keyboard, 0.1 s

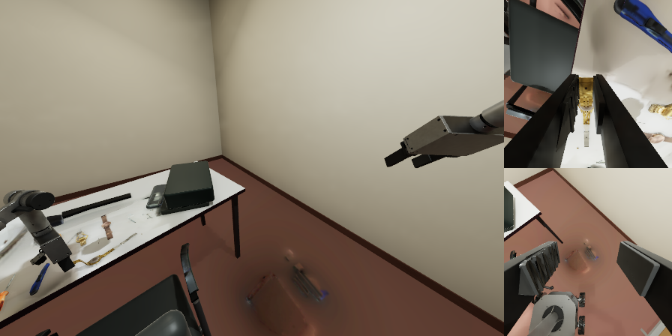R 440 187 425, -3 76 65, 100 4 1, 72. L -682 584 375, -1 100 -2, -88 0 48, 16. Base. Camera 648, 0 44 90, 100 0 0

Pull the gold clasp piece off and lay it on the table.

R> x1 L> d8 r18 w15 x16
